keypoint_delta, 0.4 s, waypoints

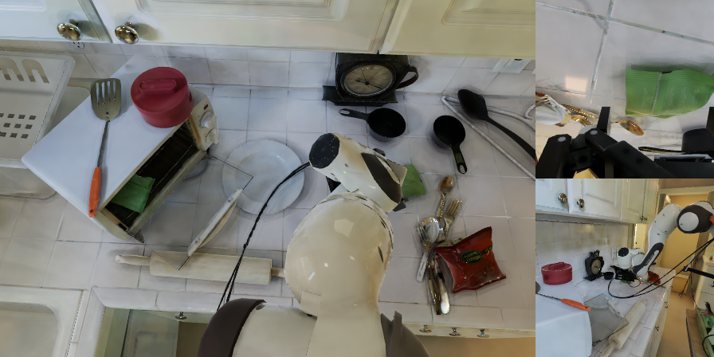R 318 845 364, 64 76 12, -21 2 98, 87. Camera 887, 0 91 41, 100 1 0

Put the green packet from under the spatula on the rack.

R520533515504499501501494510
